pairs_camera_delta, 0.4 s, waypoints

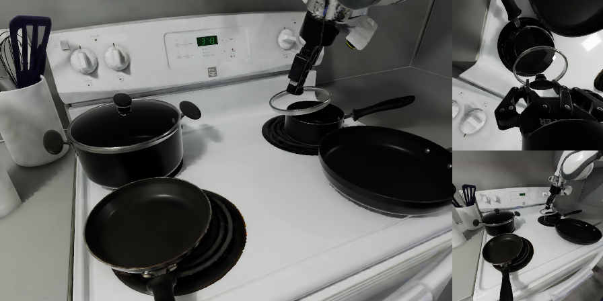R 170 -159 698, -19 70 68, -50 53 -68, 64. Camera 390, -2 -84 -54

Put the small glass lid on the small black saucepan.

position x=+48 y=+2 z=+1 rotation rx=-3.2 ry=-4.1 rz=+7.9 grip=-40
